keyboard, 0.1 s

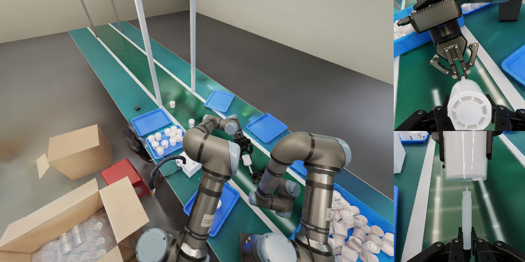R 400 1028 483, -38 71 60, 85 0 53, 14. L 355 946 550, 38 71 -60, -92 24 -30, 56. Camera 1126, 1 76 65, 100 -1 0

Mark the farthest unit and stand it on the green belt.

R> x14 L> a10 f6 w4 i5 e2 j2 x40
